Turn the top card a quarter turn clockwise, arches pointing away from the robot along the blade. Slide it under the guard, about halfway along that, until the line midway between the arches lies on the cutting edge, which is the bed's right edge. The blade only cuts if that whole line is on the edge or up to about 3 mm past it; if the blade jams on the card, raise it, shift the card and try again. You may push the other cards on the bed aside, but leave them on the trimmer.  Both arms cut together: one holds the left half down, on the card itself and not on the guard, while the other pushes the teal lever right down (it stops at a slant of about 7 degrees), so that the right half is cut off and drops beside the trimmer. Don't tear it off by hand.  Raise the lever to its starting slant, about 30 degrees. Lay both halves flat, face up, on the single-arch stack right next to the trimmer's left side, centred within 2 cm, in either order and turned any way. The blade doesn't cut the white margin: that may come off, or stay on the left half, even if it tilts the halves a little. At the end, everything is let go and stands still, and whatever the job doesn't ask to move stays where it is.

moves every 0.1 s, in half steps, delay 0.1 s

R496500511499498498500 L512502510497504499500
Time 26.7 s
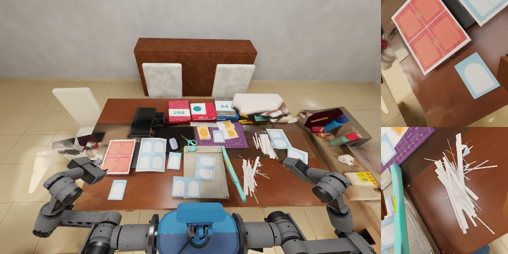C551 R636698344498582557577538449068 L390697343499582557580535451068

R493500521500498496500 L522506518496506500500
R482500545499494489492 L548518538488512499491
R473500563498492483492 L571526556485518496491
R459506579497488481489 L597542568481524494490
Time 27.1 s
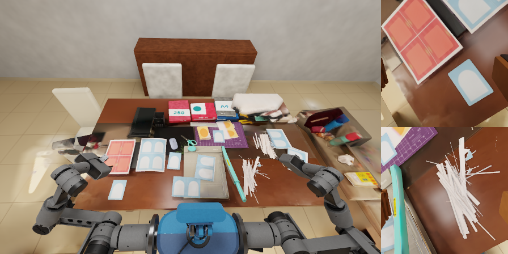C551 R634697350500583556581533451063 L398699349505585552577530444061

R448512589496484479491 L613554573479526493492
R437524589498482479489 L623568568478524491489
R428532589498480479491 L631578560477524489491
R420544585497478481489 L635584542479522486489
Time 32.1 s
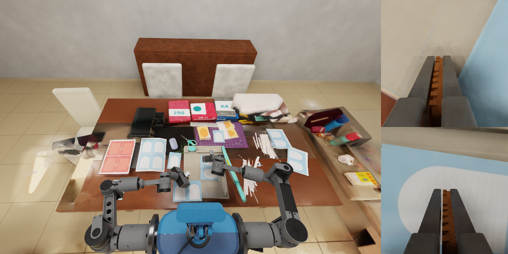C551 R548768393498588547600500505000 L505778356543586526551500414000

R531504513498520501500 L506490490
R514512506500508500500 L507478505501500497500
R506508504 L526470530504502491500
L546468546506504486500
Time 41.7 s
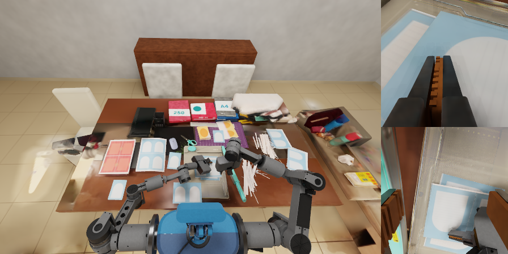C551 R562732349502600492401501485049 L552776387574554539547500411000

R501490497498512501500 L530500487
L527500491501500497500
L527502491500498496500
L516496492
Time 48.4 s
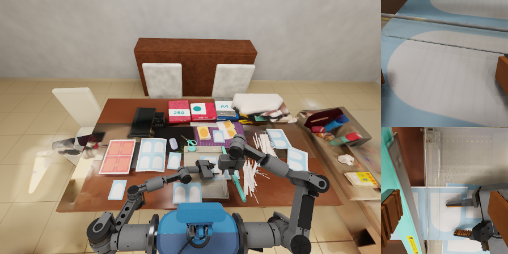C551 R566729345500599485400500498050 L560776374586546524526500404066

R555482444477502498500
R555482444476502501500
R545486455480502501500
R535490467487502500500
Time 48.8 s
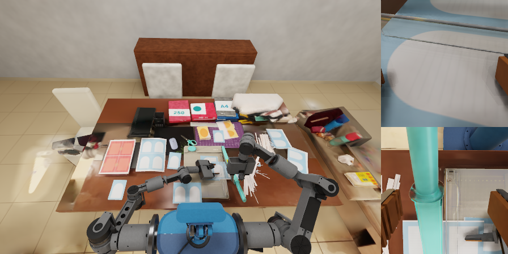C551 R577725334500595468400500499050 L560776374586546524526500404066

R518494482494500501500
R504498496
hold
hold
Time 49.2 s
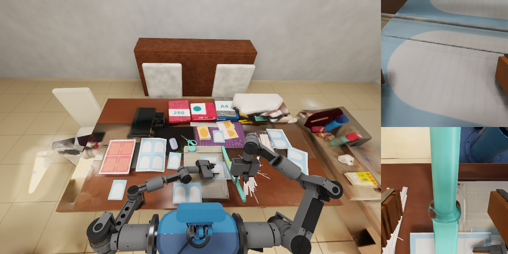C551 R580724330500593464400499499050 L560776374586546524526500404066

R500508496
R500514491
R500528487500500500490
R499542480500500500490
R500544478500500500489
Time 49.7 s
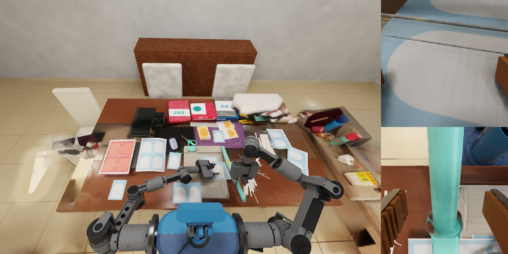C551 R580729328500593464400500498043 L560776374586546524526500404066

R501540479500500500491
R502528486500500500484
R500516491500500500485
R498506496500500500482
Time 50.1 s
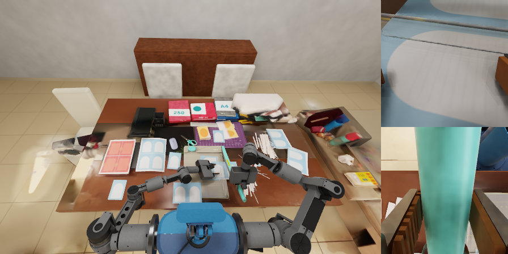C551 R580736324500593464400500498024 L560776374586546524526500404066

R500502500500500500484
R500500500500502500485
R500500500500500500485
hold
R500502500
R501504497
R500520491497500499490
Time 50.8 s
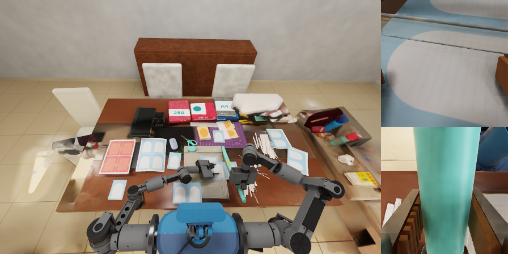C551 R580737324500593464400500498023 L560776374586546524526500404066

R499536485
R500552478496500500490
R501560475
R499564476496500500490
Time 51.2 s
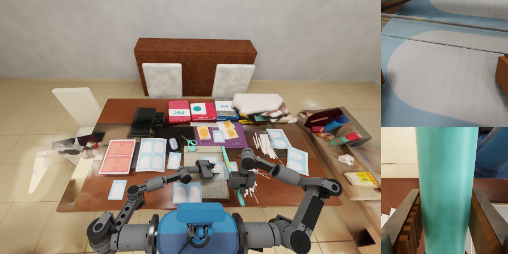C551 R580745320501592462400500498023 L560776374586546524526500404066

R500566478496502500490
R501568479496502500490
R500568482496500500490
R499568485496500500490
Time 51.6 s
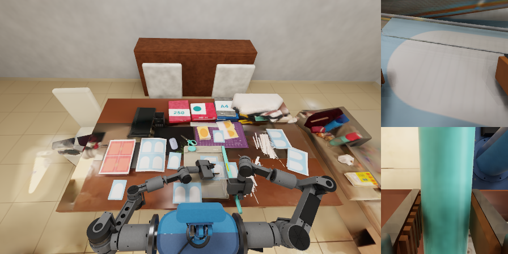C551 R580759315501591459400500498023 L560776374586546524526500404066

R500570487496500500490
R499564489496500500490
R498560492496500500490
R499550494
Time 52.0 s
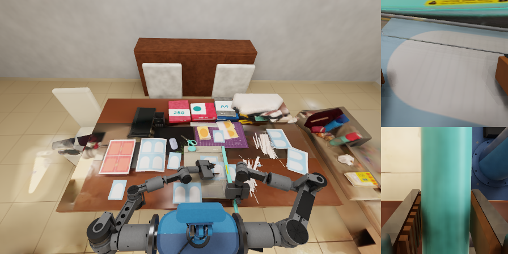C551 R580773312501590456400500498023 L560776374586546524526500404066

R501538497497500499490
R500520500
R500508500
R501488502
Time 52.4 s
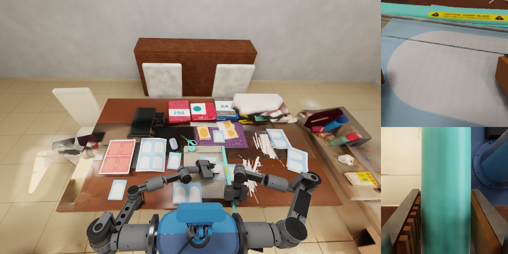C551 R580780312501589454400500498023 L560776374586546524526500404066

R502472504
R500442509504500500490
R500416513507500501490
R500410518507500501490
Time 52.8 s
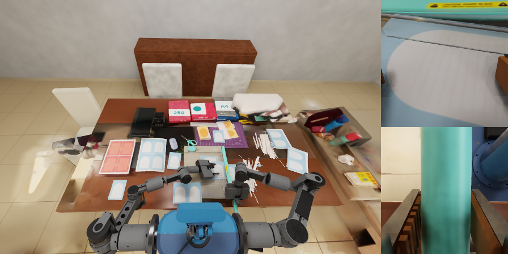C551 R580771313501590456400500498023 L560776374586546524526500404066

R500408522507500501490
R500406527507500501490
R501406533509500500490
R501414533506500499490
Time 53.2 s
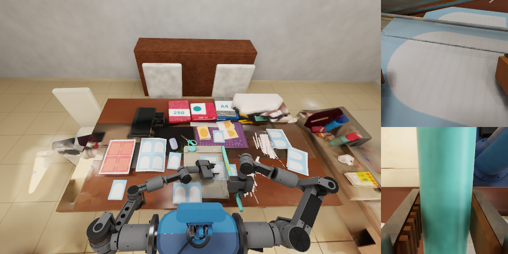C551 R580751318500592460400499499023 L559776374585546524526501404066

R501418533506500499490
R499444525
R498468514
R499486507
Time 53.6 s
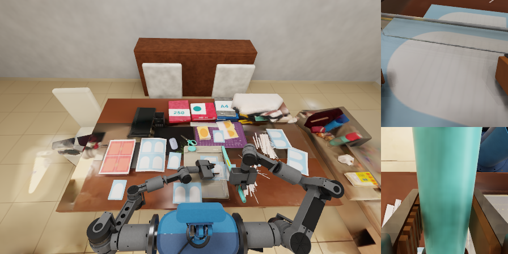C551 R580736324500593464400500498023 L559776374585546524526500404066

R501496502
hold
hold
L496500500498502501500
L488500499498506501500
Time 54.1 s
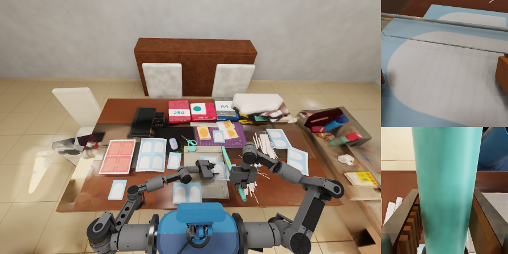C551 R580735324500593464400500498023 L559776374586546523526500403066

R500500500500500500514 L476500501499508503500
R501498502500500500506 L466500504499510503500
R501484511500502500512 L462500504499512503500
R503472519500504500513 L459500503499512503500
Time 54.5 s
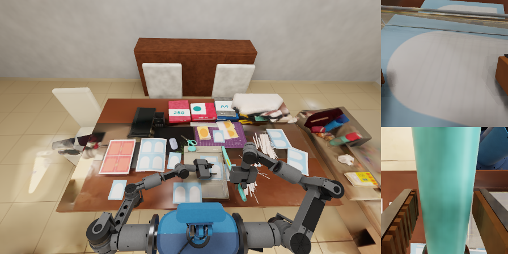C551 R580734325500593464400500500035 L554776374586548516518500402066

R522468536498522501500 L460500504499514503500
R540468549496542502500 L462500504499514503500
R560490557494566505493 L462498501499512503500
R574512563490586507493 L461500502499512503500
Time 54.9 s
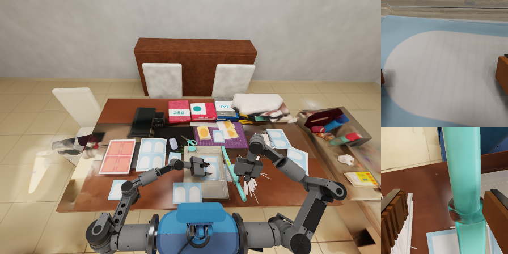C551 R586728333490592463403499524041 L546776374586550507508500400066

R565540568487594518489 L460500504499512503500
R548564570487594527490 L462500504499512503500
R529588571485592537488 L463500503499512503500
R516606572487592545490 L466498504499512503500
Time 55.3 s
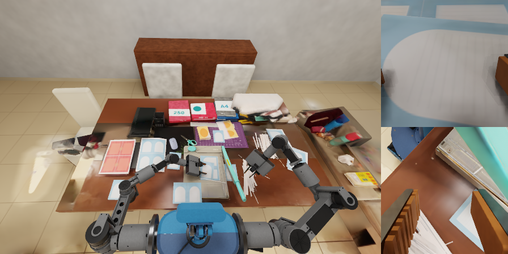C551 R598739349453584474443493582027 L538776374586552498498500400066

R513612570488592547487 L479490504
R513614570488592547489 L490482503
R511604557487576538493 L498472501500484504500
R508598547490562530495 L503468501499470507500
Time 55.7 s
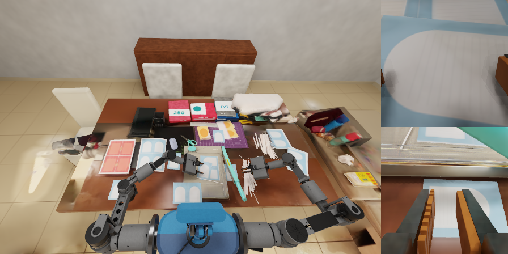C551 R599762364421561512510493599010 L534775374584554496496499400066

R503570528494538519500 L501478502501466511500
R503532505496512506500 L503484501502474508500
R500526504499508503500 L505486497504474509500
R500520504499506503500 L504488498501474506500
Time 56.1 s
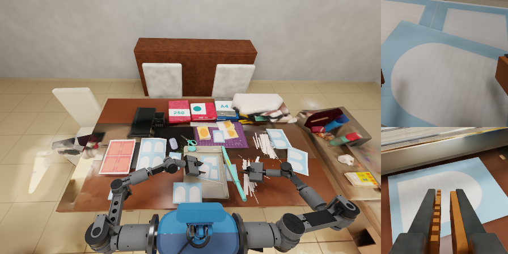C551 R600774369420552529534500594005 L534770373579560514520497402066

R500510500501500502495 L504486500505470506500
R500504500502500499495 L504488500504472503500
R499504498 L509484496508464503500
L506490495508448498500
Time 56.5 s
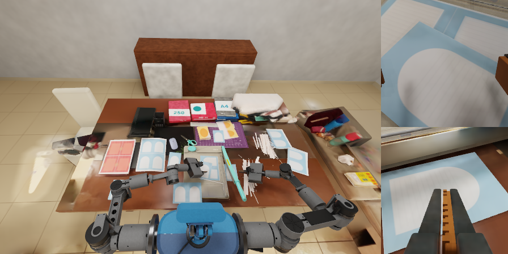C551 R600776370420551531535500594000 L535768373572562533542499409066

L508488494508466494500
L506488495509464491500
L504494496511448490500
L510494488514450488500
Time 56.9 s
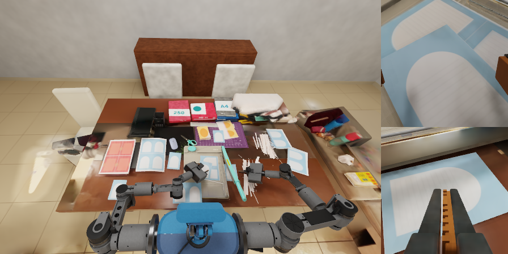C551 R599776370420551531535500594000 L535766373558557559571501429066

L506504490509468491500
L505512493504484496500
L504512498502492499500
L504510498
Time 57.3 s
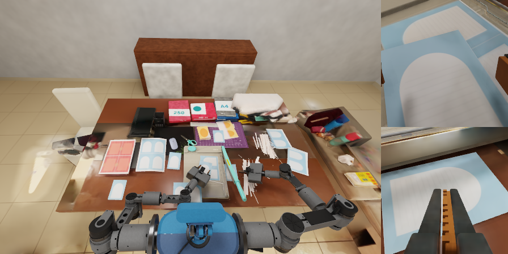C551 R599776370420551530535500594000 L536768371546550573584501446067

L502506499
hold
hold
hold
